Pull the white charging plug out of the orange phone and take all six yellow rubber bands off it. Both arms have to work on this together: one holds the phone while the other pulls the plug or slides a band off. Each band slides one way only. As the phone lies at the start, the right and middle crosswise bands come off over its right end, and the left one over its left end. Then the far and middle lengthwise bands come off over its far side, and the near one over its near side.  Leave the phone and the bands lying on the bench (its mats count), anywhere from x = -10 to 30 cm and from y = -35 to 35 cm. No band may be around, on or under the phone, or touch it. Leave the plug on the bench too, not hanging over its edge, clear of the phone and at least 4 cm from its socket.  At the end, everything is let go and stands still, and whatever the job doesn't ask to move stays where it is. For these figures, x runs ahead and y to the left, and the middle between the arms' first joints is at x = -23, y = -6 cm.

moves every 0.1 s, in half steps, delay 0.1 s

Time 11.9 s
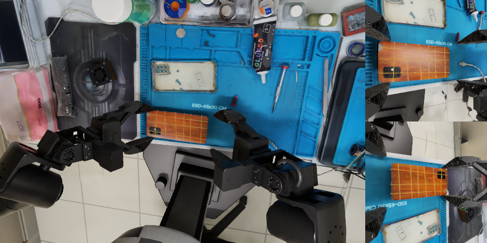C612 R484677185433574504505500600088e566628107 L450680186557582497494500400073e351611136

R476504500500500502500
R472504503
R472506501
R470504501500498502500
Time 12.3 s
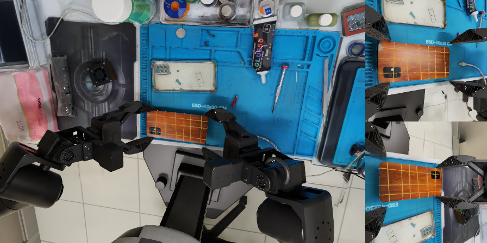C612 R480677185433574504505500600088e563630108 L450680186557582497494500400073e351611136

R472504503
R472504503500500502500
R474504503
R476504500
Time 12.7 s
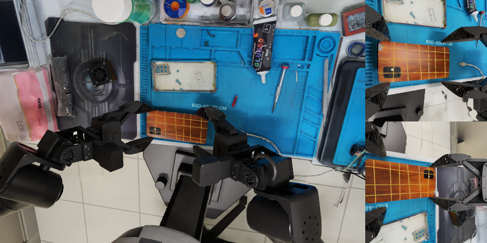C612 R474678185432573504505500600088e560632110 L450680186557582497494500400073e351611136

R474504503500500502500
R470504501
R472504501
R472504501500500502500
